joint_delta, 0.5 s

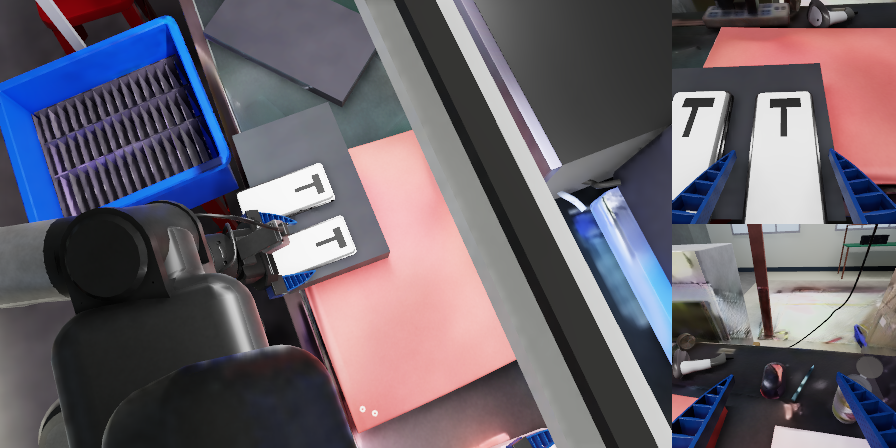R joints 14 -20 6 -133 -8 36 -80, 437 -213 245, 95 15 -29, 15 -99 -1, 102. L joints 68 27 -13 -140 -35 12 42, 166 264 124, 80 0 -60, 1 -100 1, 92. Camera 137 -8 1158, 10 27 -96, 94 -35 0

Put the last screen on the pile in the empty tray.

L487492498519497494501501
